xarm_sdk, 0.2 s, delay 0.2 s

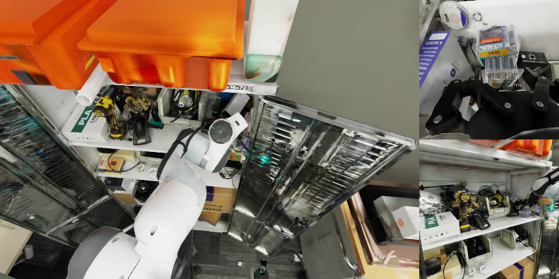R 758 -212 399, 63 -1 -78, 2 100 0, 78. Camera 153 -236 1122, 61 10 -79, 17 -99 0
arm.set_servo_cartesian([758.3, -212.4, 399.0, -179.9, 38.9, 178.9])
arm.set_gripper_position(753)

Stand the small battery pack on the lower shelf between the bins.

arm.set_servo_cartesian([769.3, -213.9, 394.7, -180.2, 40.0, 177.6])
arm.set_gripper_position(750)
